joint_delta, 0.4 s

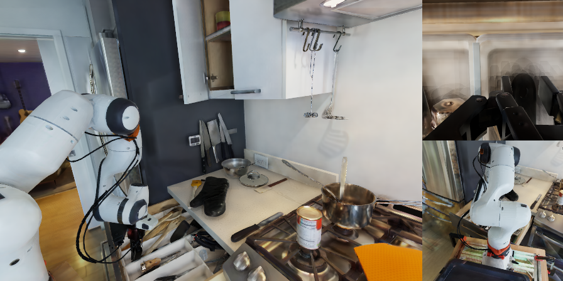R joints 8 48 13 -134 -14 171 52, 350 209 -134, -22 7 -97, 36 93 -2, 33. Camera -3 -570 566, 75 61 -24, 61 -79 -9

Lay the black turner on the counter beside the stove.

R520506485509501501504499
